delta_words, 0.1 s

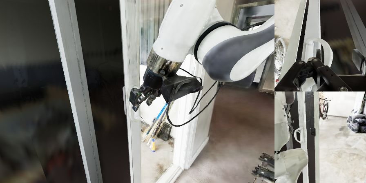R 13 216 430, -31 87 37, -77 0 -64, 56. Camera 539, -1 35 94, 100 2 0

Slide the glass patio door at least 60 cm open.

R right 6 up 3 away 1 cw 1 close 1
